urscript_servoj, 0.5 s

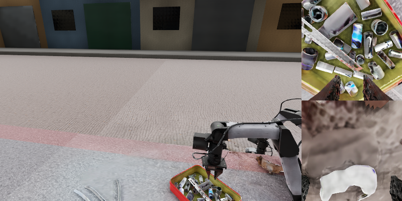R joints 3 141 75 -23 0 -28, 384 -208 139, 2 0 -100, 51 -86 1, 88. L joints 44 115 106 -82 0 85, 271 496 436, -1 0 -100, -67 -75 1, 27. Camera -142 1089 1063, 80 -49 -35, -53 -85 0
servoj([0.0569, 2.4662, 1.3131, -0.3945, -0.0020, -0.4859]) # right
rq_move(17) # right
servoj([0.7635, 2.0047, 1.8582, -1.4291, -0.0031, 1.4894]) # left
rq_move(182) # left

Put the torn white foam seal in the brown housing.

servoj([0.0545, 2.4674, 1.2952, -0.3909, -0.0027, -0.4882]) # right
rq_move(183) # left
